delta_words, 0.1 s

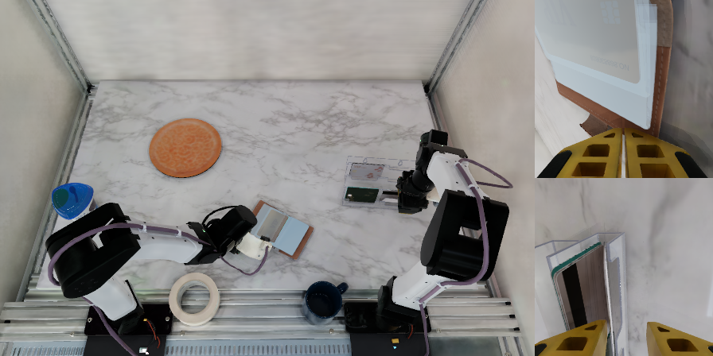R 369 886 448, -1 100 9, -11 9 -99, 24. L -50 932 403, 28 75 59, -42 65 -63, 0. Camera 944, 1 86 51, 100 -1 0

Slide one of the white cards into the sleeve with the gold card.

R down 3 away 6 tipnear 1 close 1 L left 7 down 10 near 5 tipnear 2 tipleft 2 open 1
